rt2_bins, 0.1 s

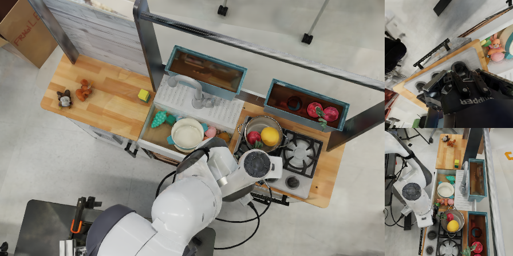R 567 -358 34, 10 -7 -99, 62 78 0, 32. Camera 394 -206 1267, 22 5 -97, 19 -98 -1

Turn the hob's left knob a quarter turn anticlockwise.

0 128 128 128 128 128 151 255
